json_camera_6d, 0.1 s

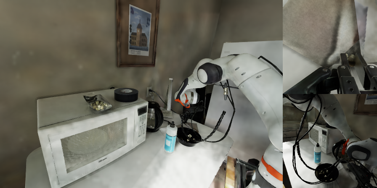R 404 262 1086, -4 96 29, -92 8 -39, 17. Camera 573, 5 -95 -30
{"arm": {"position": [0.404, 0.262, 1.086], "rotation": [0.395, 0.281, -0.875, -0.918, 0.080, -0.389], "gripper": 0.017}}

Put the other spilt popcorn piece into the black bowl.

{"arm": {"position": [0.403, 0.262, 1.088], "rotation": [0.395, 0.293, -0.871, -0.917, 0.077, -0.391], "gripper": 0.017}}
